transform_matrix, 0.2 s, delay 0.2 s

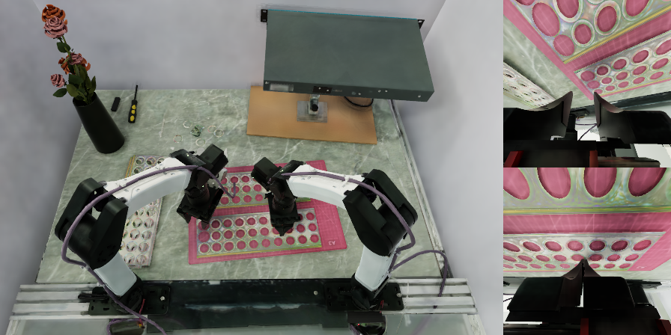R 185 -101 17, 0 -1 -100, 8 -100 1, 0. L 202 137 54, 3 -2 -100, -38 -92 1, 44. Camera -170 6 949, 52 -2 -85, -2 -100 1
right matrix: 0.997 0.080 0.004 0.185 0.080 -0.997 -0.005 -0.101 0.004 0.005 -1.000 0.017; gripper: 0.000
left matrix: 0.923 -0.383 0.034 0.202 -0.383 -0.924 -0.020 0.137 0.040 0.005 -0.999 0.054; gripper: 0.044

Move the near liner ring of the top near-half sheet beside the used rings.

right matrix: 0.997 0.082 -0.011 0.180 0.082 -0.997 -0.017 -0.106 -0.013 0.016 -1.000 0.014
left matrix: 0.934 -0.356 -0.009 0.136 -0.356 -0.934 0.016 0.134 -0.014 -0.012 -1.000 0.044; gripper: 0.045
